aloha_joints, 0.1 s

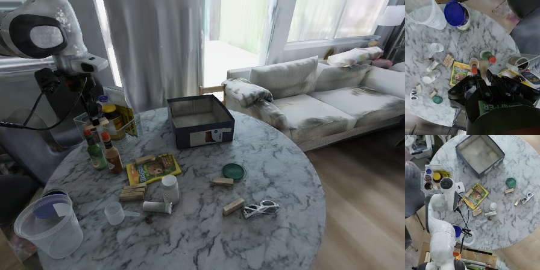R joints 8 -4 4 -131 0 129 27, 494 109 226, 0 0 -100, 26 97 0, 24. Camera 231 -515 567, 67 47 -57, 57 -82 0
[0.146, -0.078, 0.072, -2.293, -0.004, 2.244, 0.469, 0.28]

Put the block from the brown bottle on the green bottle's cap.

[0.178, -0.088, 0.093, -2.307, -0.002, 2.249, 0.520, 0.00]
